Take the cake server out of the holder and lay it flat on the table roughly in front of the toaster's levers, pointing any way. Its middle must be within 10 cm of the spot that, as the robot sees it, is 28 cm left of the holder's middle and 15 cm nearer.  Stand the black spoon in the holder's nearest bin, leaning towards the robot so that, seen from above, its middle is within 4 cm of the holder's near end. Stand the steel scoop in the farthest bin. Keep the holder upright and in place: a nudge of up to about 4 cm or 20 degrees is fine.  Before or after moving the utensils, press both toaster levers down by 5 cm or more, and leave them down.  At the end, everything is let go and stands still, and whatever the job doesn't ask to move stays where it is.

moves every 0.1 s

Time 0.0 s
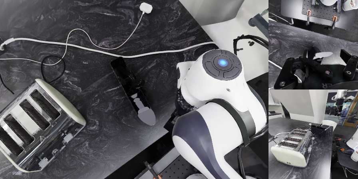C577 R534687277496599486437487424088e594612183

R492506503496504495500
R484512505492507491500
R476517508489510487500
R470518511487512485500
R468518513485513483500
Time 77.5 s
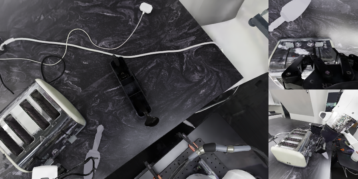C577 R427718230473593524430498429051e549605209

R525489496501499497540
R519497497500499497532
R515499497499499497524
R514498497499499497515
R511496498500499498506
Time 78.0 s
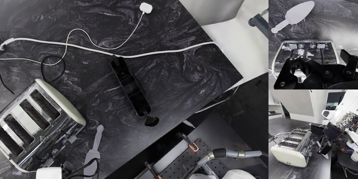C577 R431718230475594524430500428088e552605207

R508495499
R505496499
R503498499
hold
hold
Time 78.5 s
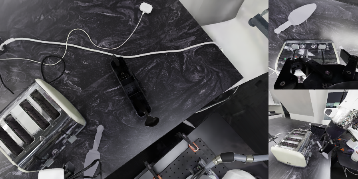C577 R433716229475594524431500428088e555604205

R498501500
R498501500
R498501500
R498501500
R498501500
R498501500
R498501500
R498501500
R498501500
R498501500
R498501500
R498501500
R498501500
R497500500
R497500501
R498499501
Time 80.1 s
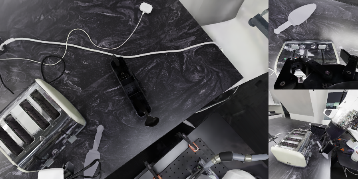C577 R433716229475594524431500428088e554604206

hold
hold
hold
hold
hold
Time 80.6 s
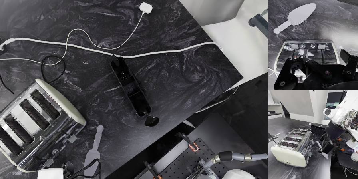C577 R432716229475594524431500428088e554604206

hold
hold
hold
hold
hold
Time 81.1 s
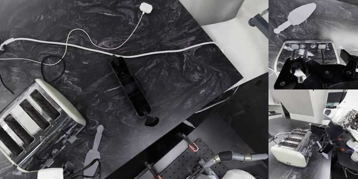C577 R432716229475594524431500428088e554604206

hold
hold
hold
hold
hold
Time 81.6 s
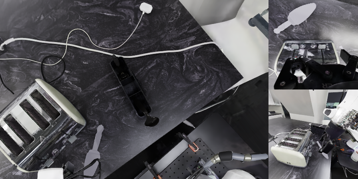C577 R432716229475594524431500428088e554604206

done
